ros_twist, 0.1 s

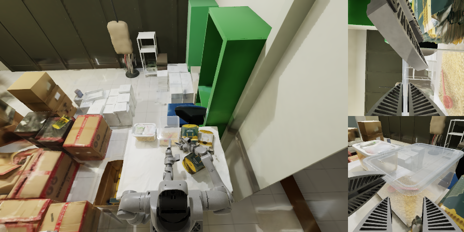R 583 -43 124, 63 59 -50, 68 -73 0, 63. L 578 36 145, 100 -4 0, 0 -5 -100, 10. Camera -113 -15 1388, 63 0 -78, -2 -100 -2

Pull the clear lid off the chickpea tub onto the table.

right_twist: {linear: {x: 0.015, y: 0.003, z: -0.006}, angular: {x: 0.00, y: 0.00, z: 0.00}}
right_gripper: {position: 0.063}
left_twist: {linear: {x: -0.005, y: -0.002, z: -0.005}, angular: {x: 0.00, y: 0.00, z: 0.00}}
left_gripper: {position: 0.000}
